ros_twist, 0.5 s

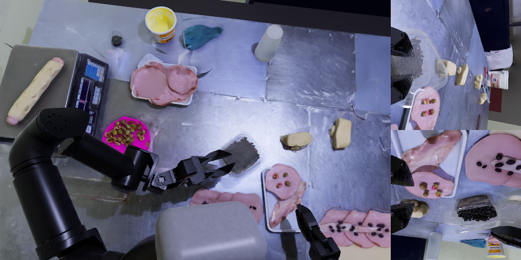R 196 -299 108, 77 32 -55, 51 20 84, 24. L 324 -71 101, 45 -84 -31, -88 -48 0, 24. Camera 154 20 991, 28 4 -96, 14 -99 0

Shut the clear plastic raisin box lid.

right_twist: {linear: {x: 0.000, y: 0.000, z: 0.000}, angular: {x: 0.00, y: 0.00, z: 0.00}}
right_gripper: {position: 0.024}
left_twist: {linear: {x: -0.007, y: -0.012, z: -0.027}, angular: {x: 0.00, y: 0.00, z: 0.00}}
left_gripper: {position: 0.024}
